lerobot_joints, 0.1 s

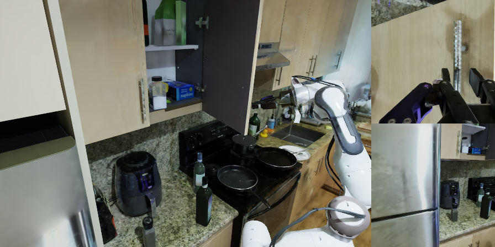R joints 36 -66 -47 -89 5 95 -47, 270 -312 717, 79 53 -31, -56 83 0, 32. Camera -249 560 1019, 70 -61 -38, -65 -76 0
{"j1.pos": 35.7, "j2.pos": -65.6, "j3.pos": -46.9, "j4.pos": -88.8, "j5.pos": 4.5, "j6.pos": 95.4, "j7.pos": -47.5, "grip.pos": 37}

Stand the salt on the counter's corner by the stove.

{"j1.pos": 33.9, "j2.pos": -66.5, "j3.pos": -46.0, "j4.pos": -88.3, "j5.pos": 4.4, "j6.pos": 93.6, "j7.pos": -46.8, "grip.pos": 36}
